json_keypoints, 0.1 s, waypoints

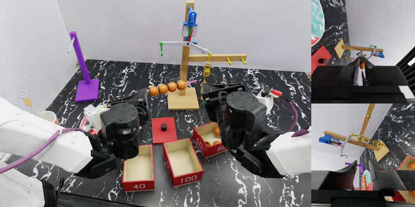R 357 -63 181, 100 6 -6, -3 -38 -92, 42. L 312 129 186, 97 22 -5, 3 10 99, 15. Camera -106 12 552, 72 13 -68, 16 -99 -2
{"right": {"points": [236.9, -69.6, 188.3, 357.5, -50.7, 210.1, 355.5, -74.5, 152.5]}, "left": {"points": [194.7, 102.9, 191.7, 312.2, 130.9, 203.3, 311.2, 127.3, 168.2]}}

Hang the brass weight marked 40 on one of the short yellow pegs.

{"right": {"points": [268.5, -77.5, 152.3, 385.6, -37.7, 160.3, 388.6, -87.3, 123.1]}, "left": {"points": [202.0, 148.3, 170.5, 320.9, 129.4, 168.7, 318.8, 128.5, 148.8]}}
